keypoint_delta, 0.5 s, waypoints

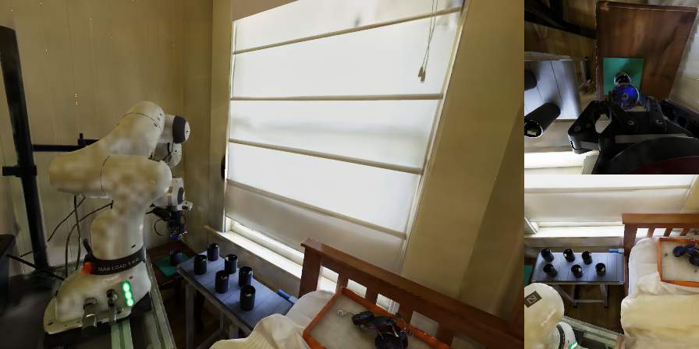R -441 641 1095, 0 100 1, -78 0 63, 60. Camera 556, 2 22 97, 100 -7 0

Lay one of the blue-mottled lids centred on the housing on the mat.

R489581515468499522532501472
